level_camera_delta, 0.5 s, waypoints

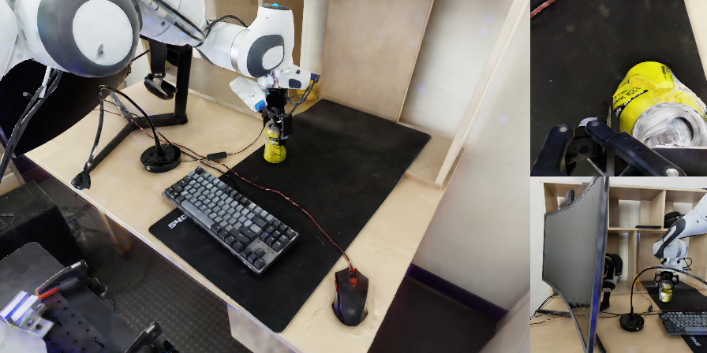R 20 550 803, 0 100 0, -46 0 89, 88. Camera 633, -1 66 75, 100 1 0

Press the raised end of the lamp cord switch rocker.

R500494500
